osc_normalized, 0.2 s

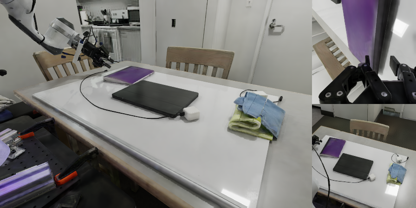R 659 363 69, 48 -65 -59, -10 63 -77, 43. Camera 43 -451 312, 70 55 -46, 61 -79 -1

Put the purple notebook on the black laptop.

[-0.002, 0.002, 0.001, 0.000, 0.000, 0.000, 0.01]
